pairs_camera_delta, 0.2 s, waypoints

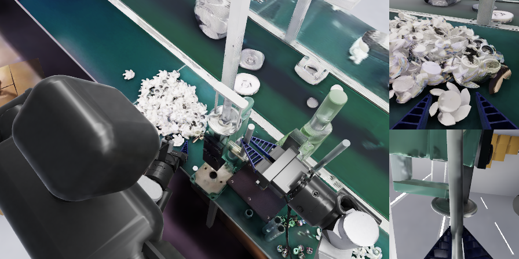R 120 25 714, -67 -64 38, -73 65 -20, 14. L -60 40 1167, 34 -66 67, 94 31 -17, 59. Camera 1062, 0 -47 -88

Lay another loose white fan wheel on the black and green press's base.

R: position x=+0 y=+0 z=+0 grip=-14 | L: position x=-2 y=-1 z=+0 rotation rx=+0.1 ry=-0.2 rz=-0.2 grip=+1
